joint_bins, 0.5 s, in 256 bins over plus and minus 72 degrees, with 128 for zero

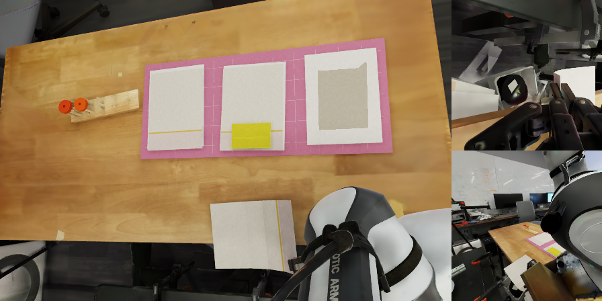R joints -53 24 11 -133 14 116 -64, 293 -167 54, -27 63 -73, -10 74 67, 2. Camera 425 -196 706, 15 26 -95, 2 -96 -26

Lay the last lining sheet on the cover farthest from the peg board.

128 112 133 133 145 111 140 0
